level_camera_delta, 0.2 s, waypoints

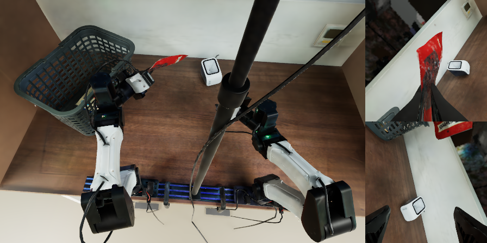R 157 659 485, -60 13 79, 30 -87 38, 75. L -111 555 513, 62 4 78, 57 66 -49, 9. Camera 913, 1 87 50, 100 -1 0

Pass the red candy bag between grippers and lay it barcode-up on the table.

R457468503520473470495 L535552500525498533491
